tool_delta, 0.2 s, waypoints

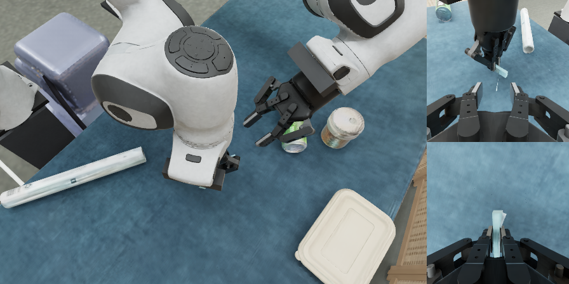R -14 533 204, 0 100 -2, -97 0 23, 9. L 87 467 263, -71 62 -34, -44 -1 90, 40. Camera 599, 0 89 45, 100 0 0

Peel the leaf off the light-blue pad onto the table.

R508493464500499484491 L500501524501500500499
